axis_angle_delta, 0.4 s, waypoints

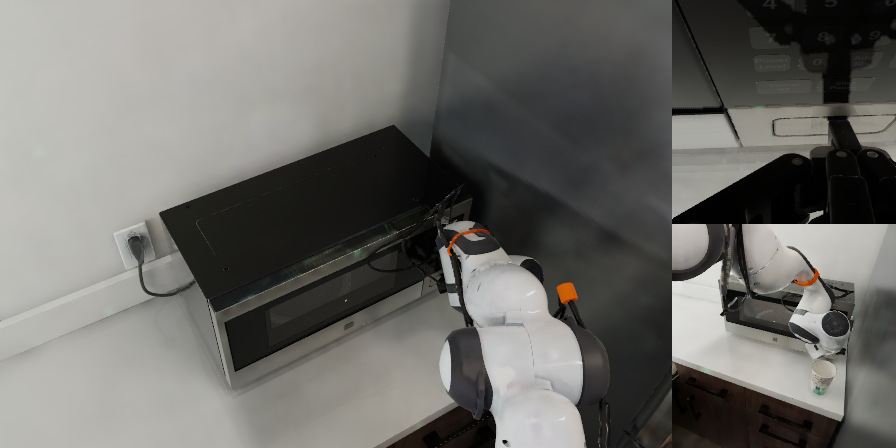R 742 -299 70, 67 9 -74, 13 -99 0, 0. Camera -77 287 1253, 66 -25 -71, -35 -94 0

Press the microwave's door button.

position: 3.3 0.6 0.1; rotation: 0.01 -0.98 0.20 1.1; gripper: 0.0
